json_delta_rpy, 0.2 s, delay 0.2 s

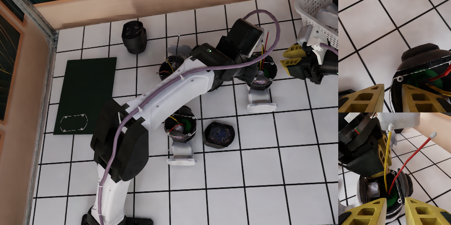R 426 -129 145, 32 88 -35, 94 -35 1, 17. L 440 -30 107, 50 -25 -83, -43 -90 1, 15. Camera -10 -20 877, 36 22 -91, 8 -98 -20

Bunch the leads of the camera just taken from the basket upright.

{"right": {"position": {"x": -0.3, "y": 1.7, "z": -1.4}, "rotation": {"roll": -1.3, "pitch": 0.3, "yaw": 0.4}, "grip": 0.00}, "left": {"position": {"x": 0.0, "y": -0.1, "z": 4.8}, "rotation": {"roll": -0.2, "pitch": -0.2, "yaw": 0.0}, "grip": 0.14}}
